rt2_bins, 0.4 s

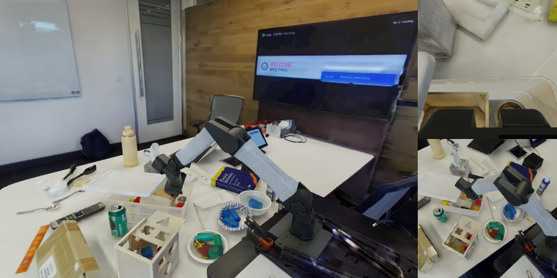R 527 101 72, 49 -43 -76, -78 -61 -15, 3. Camera -168 566 649, 68 -66 -33, -69 -73 3

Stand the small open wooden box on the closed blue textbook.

0 132 130 145 104 129 126 255
